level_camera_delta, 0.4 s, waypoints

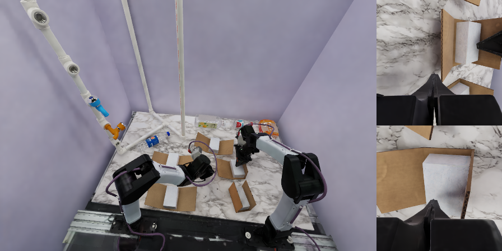R 292 783 441, -17 97 19, 99 17 3, 0. L 144 783 396, 55 59 59, 72 -70 2, 0. Camera 851, 1 73 69, 100 -2 0

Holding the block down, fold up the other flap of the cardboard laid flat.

R500508500 L504511501
